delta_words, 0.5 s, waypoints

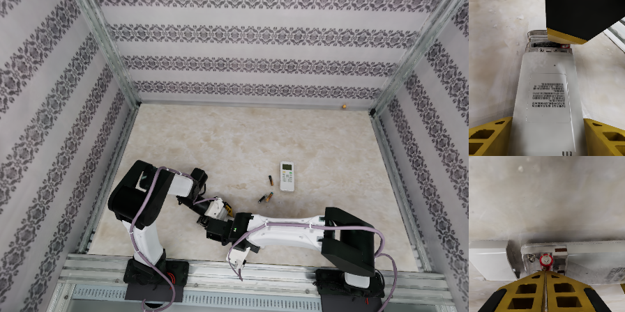R 43 838 215, 13 95 29, -90 0 43, 0. L -36 860 262, 76 53 -37, -43 0 -90, 53. Camera 872, -1 85 53, 100 1 0

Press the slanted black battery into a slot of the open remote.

R right 3 down 12 away 2 tipnear 1 L left 3 down 4 away 4 tipleft 2 close 15
